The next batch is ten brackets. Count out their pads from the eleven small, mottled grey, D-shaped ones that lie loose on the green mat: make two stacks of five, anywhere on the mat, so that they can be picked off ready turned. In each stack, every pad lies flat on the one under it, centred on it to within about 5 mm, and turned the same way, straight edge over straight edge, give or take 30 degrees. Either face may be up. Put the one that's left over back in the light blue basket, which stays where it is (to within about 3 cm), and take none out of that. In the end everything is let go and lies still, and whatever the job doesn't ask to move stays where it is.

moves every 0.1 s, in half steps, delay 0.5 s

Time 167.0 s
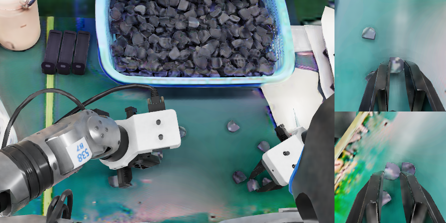C567 R563672283451581467447502585017e620621270 L527673294566574512521498402015e470616260

R500498514502490502500 L493496503500472498500e498506484
R498498514502490500500 L491494507502470500500
R498496516504490501500 L493492507502470498500
R498496516504490501500 L494494501500472498500
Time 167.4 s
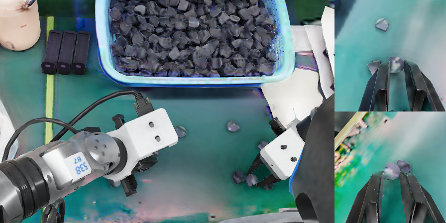C567 R563672285454580462439502579017e618622273 L525673294560574530546499411015e469615257

R498496516504490503500 L492496501498470498500
R498496516504488503500 L490496501498470498500
R498496516502488500500 L490496501498468500500
R498496516502488500500e491486523 L492496501500468500500
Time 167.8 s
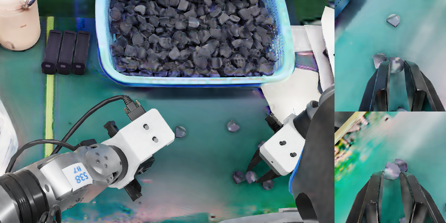C567 R563672286456580460435503576017e617623275 L524673294554574540560499420015e469615254

R498496516502490500500e491484523 L492496499500470498500
R498496514502490502500 L492498497498470498500
R496496512500492502500 L492496501498468498500
R494494513501490504500 L492498499498470498500
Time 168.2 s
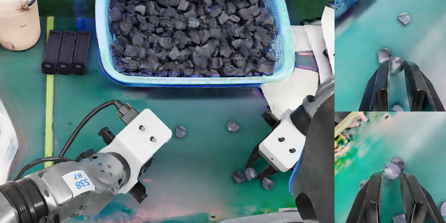C567 R563672287458580457430502572017e615623277 L522673295546574549573500432015e469616253

R496492512502494502500 L494500497498480498500
R496492512e496490512 L499500496498490498500
R497492510
R497494508 L501498496
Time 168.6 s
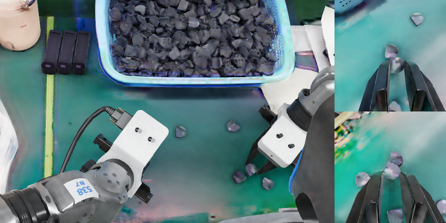C567 R563673289462581455426502567017e614621280 L520672295536574556584500446015e469617252

R497494508 L503498496
R497492510 L503498496
R497494510
R497496508
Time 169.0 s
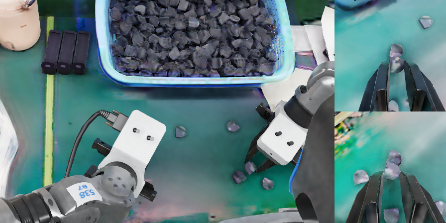C567 R563673289464581454423503564017e613621281 L520672295531574559588500453015e469619252

R499496506
R498498502
hold
hold
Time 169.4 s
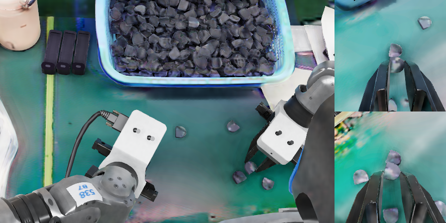C567 R563672290464581454424502564017e613621281 L520672295532574559589499454015e469619252

hold
R497500495 L501502504500502500500
R495502493500502500500 L505502509500506500500
R493502491 L504504513500506500500
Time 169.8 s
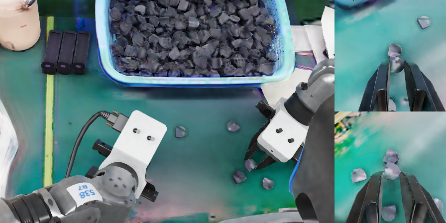C567 R563672290463581455424502565017e613621282 L520672295532574559589499454015e469619252

R495504491500506500500 L506504513500506500500
R497506492 L506504513500506500500
R497506492 L506502513
R497504492500502498500e501492504 L505502511500506500500
R497504492498504498500e501490504 L505502509
R498506488 L505502511500504500500
